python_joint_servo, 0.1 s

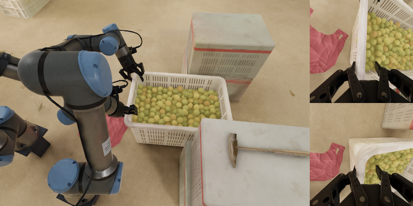R joints -69 -113 -93 -82 68 7, 572 -109 283, -3 -48 -88, 51 -76 40, 56. L joints -144 -101 -124 -18 101 -76, 375 -215 283, 47 -15 -87, 51 -76 40, 56. Camera 42 -585 1073, 48 32 -82, 56 -83 0
right.servo_j([-1.201, -1.972, -1.627, -1.437, 1.182, 0.126])
right.gripper.move(0.056)
left.servo_j([-2.515, -1.762, -2.168, -0.307, 1.771, -1.334])
left.gripper.move(0.056)

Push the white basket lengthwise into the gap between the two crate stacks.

right.servo_j([-1.207, -1.977, -1.624, -1.436, 1.179, 0.120])
left.servo_j([-2.517, -1.768, -2.157, -0.312, 1.772, -1.337])
